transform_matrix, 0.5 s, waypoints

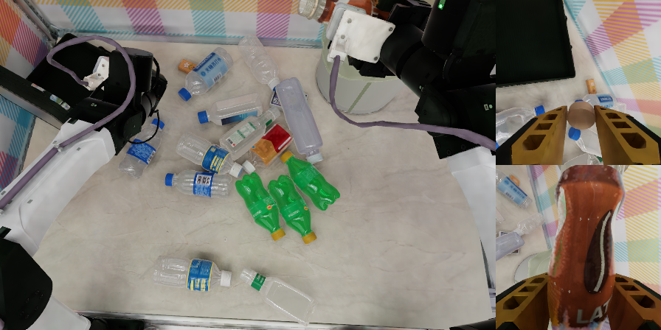R 526 -172 357, 86 27 -42, 48 -18 86, 55. L 518 228 141, 69 14 -71, 66 -51 55, 34. Camera 157 -6 753, 30 1 -95, 5 -100 0
right matrix: -0.160 0.479 0.863 0.526 0.945 -0.179 0.275 -0.172 0.286 0.859 -0.424 0.357; gripper: 0.055
left matrix: 0.280 0.665 0.692 0.518 0.851 -0.505 0.141 0.228 0.444 0.550 -0.708 0.141; gripper: 0.034

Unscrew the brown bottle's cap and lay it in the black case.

right matrix: -0.022 0.302 0.953 0.594 0.899 -0.410 0.151 -0.216 0.437 0.861 -0.262 0.391; gripper: 0.048
left matrix: 0.296 0.754 0.587 0.526 0.731 -0.574 0.368 0.276 0.614 0.320 -0.721 0.124; gripper: 0.027
